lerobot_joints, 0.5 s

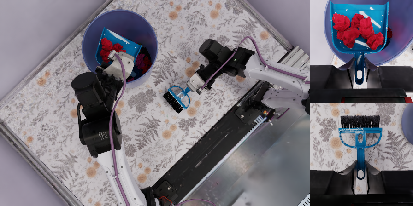R joints 13 80 46 -35 -46 -66, 243 -146 82, 7 76 -65, 100 -6 4, 18. L joints -26 118 134 -61 16 41, 455 61 293, 51 -55 -66, -86 -39 -33, 21. Camera 271 37 970, 3 -3 -100, -70 -72 0
{"right_j1.pos": 12.8, "right_j2.pos": 80.3, "right_j3.pos": 45.6, "right_j4.pos": -35.2, "right_j5.pos": -46.1, "right_j6.pos": -65.9, "right_grip.pos": 21, "left_j1.pos": -26.0, "left_j2.pos": 117.6, "left_j3.pos": 134.4, "left_j4.pos": -60.9, "left_j5.pos": 15.8, "left_j6.pos": 40.8, "left_grip.pos": 24}

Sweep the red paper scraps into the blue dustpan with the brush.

{"right_j1.pos": 10.9, "right_j2.pos": 83.3, "right_j3.pos": 42.6, "right_j4.pos": -32.9, "right_j5.pos": -49.7, "right_j6.pos": -68.7, "right_grip.pos": 0, "left_j1.pos": -30.5, "left_j2.pos": 118.2, "left_j3.pos": 134.4, "left_j4.pos": -53.4, "left_j5.pos": 1.4, "left_j6.pos": 58.5, "left_grip.pos": 0}
